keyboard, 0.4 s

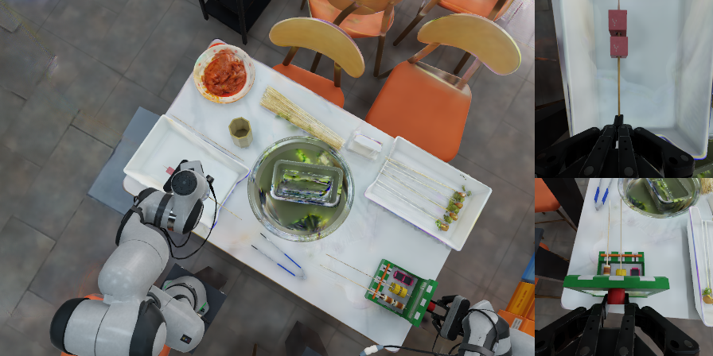R 519 1289 -236, -38 90 20, 44 -1 90, 27. L -232 1382 136, -2 100 2, 56 -1 83, 2. Camera 1475, 0 99 14, 100 0 0

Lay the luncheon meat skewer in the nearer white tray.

R> x2 L> x2
